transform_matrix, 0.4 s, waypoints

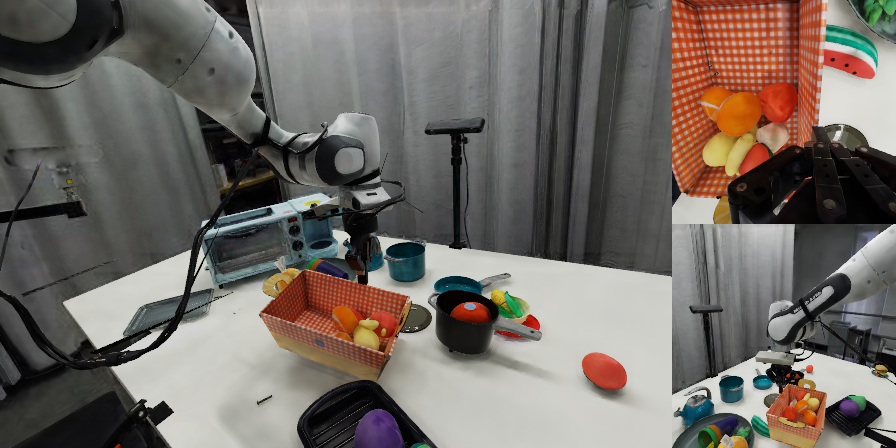R 643 -63 129, -9 5 -99, 95 30 -7, 0. Camera 174 -476 471, 67 67 -31, 66 -73 -15
matrix: -0.293 0.952 -0.089 0.643 0.953 0.298 0.050 -0.063 0.075 -0.070 -0.995 0.129; gripper: 0.000

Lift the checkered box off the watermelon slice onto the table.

matrix: -0.273 0.954 -0.125 0.622 0.957 0.282 0.060 -0.050 0.092 -0.103 -0.990 0.136; gripper: 0.040
